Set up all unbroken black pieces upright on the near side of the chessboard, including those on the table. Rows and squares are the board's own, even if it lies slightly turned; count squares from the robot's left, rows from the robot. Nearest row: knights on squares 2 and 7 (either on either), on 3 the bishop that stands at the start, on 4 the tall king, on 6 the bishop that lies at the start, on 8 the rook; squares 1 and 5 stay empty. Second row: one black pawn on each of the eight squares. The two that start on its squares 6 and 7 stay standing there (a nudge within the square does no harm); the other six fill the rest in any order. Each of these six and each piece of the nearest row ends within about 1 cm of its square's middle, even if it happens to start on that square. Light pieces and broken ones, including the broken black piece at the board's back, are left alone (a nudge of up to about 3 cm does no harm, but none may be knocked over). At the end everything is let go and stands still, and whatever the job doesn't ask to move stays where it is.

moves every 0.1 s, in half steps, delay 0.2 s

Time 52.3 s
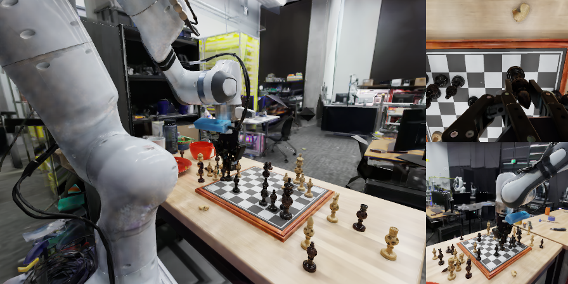C514 R514566418503600498434503575025e449450332

R501526504503496506490
R503522506503496506490
R503520506503496506490
R503520506503496506490
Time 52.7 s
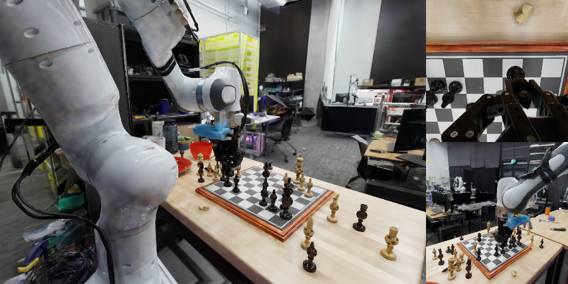C514 R514570417503600498434503575025e450450333

R503518506503496506490
R503512506504496504490
R503508506504496504490
R504502504504496504490
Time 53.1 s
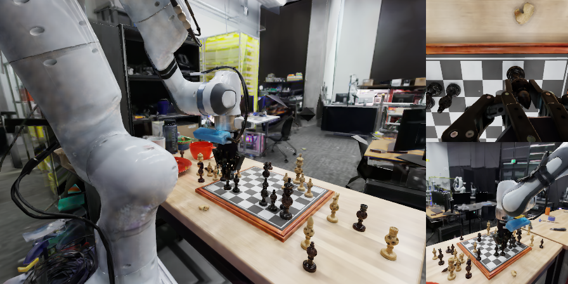C514 R514573418502600498434503575025e451450334

R503500503503496506490
R504500504503496506490
R504500504503496506490
R504498504
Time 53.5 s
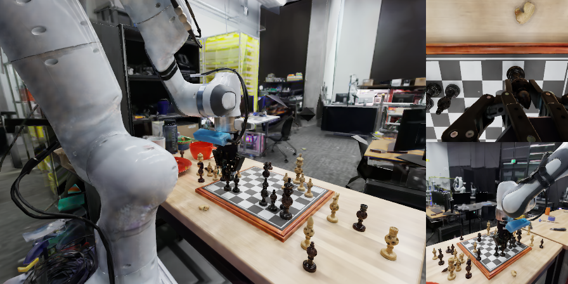C514 R514574418502600499434503575025e452449335

R504498504
R504498504
R503498506
R501498504
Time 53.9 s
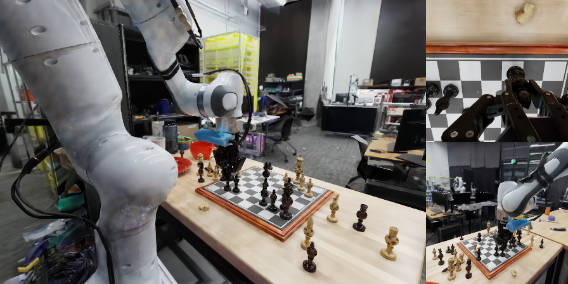C514 R514574418500600500433500574025e452449335

hold
hold
hold
hold
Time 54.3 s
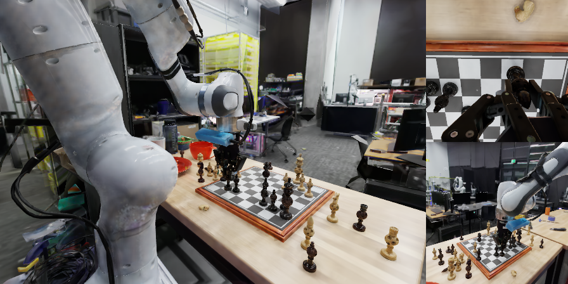C514 R514574418500600500432500574025e453449336

hold
R499516499
R500532500
R500534500
R501532501
R501524501
R501514499
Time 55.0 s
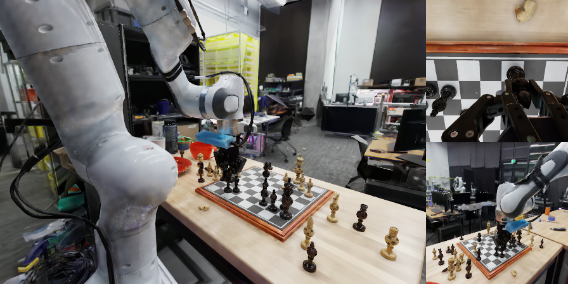C514 R514576418499600499432500574025e454449337

R501508499
R501504499
R501504499
R501506499
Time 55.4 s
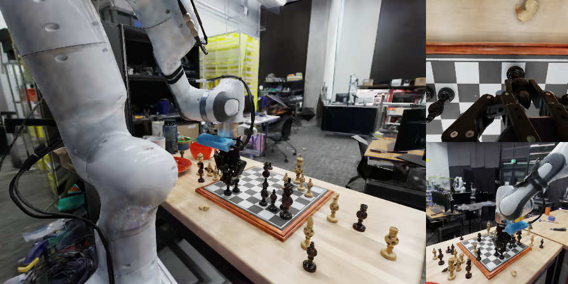C514 R514578418499600499432500574025e455449339

R500508497503500497514
R499510496501500499513
R499484496501500499513
R500458497500500500506
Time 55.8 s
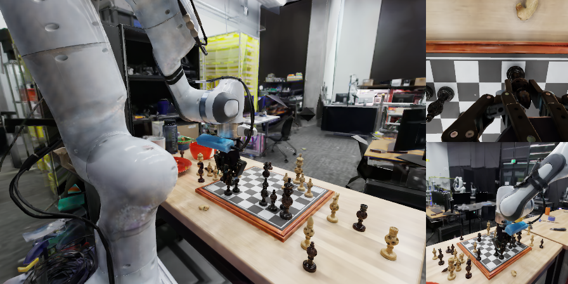C514 R515579419500600500432500574029e455449339

R500416503
R497380503
R493376530
R488388554
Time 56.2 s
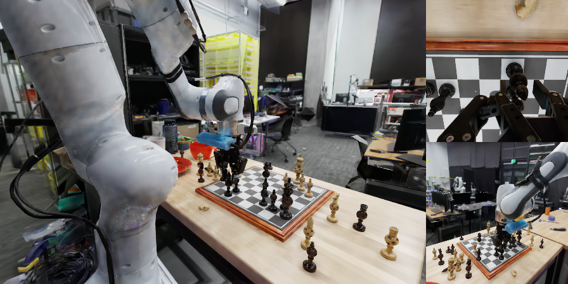C514 R515575419500600500432500574038e454449337

R481428578
R475464592
R475490600494504503500
R481502575493506504500
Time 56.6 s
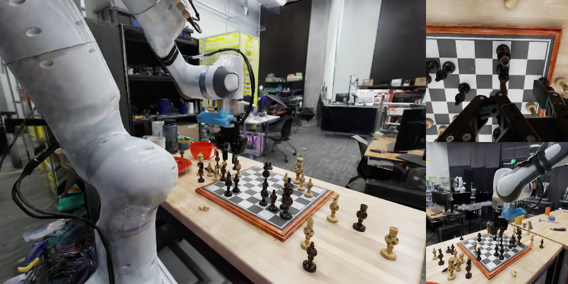C514 R515560427502600503431499573038e451450334

R485512579493506504500
R490516578493506504500
R490518578494504503500
R491516571494504503500
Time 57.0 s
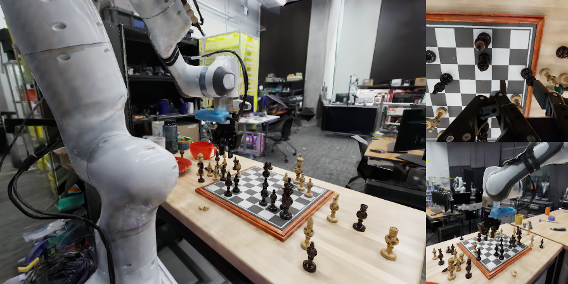C514 R513560438501600502431499573038e455449341

R494524554496504501500
R497528540
R498528527
R497526520
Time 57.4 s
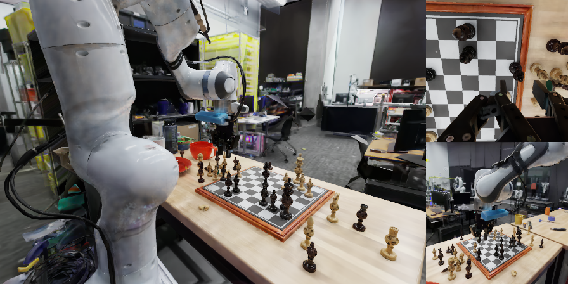C514 R512563446499600501432499573038e460450349

R497520517
R497518517496504496500
R498516516497502494500
R498516516497502494500
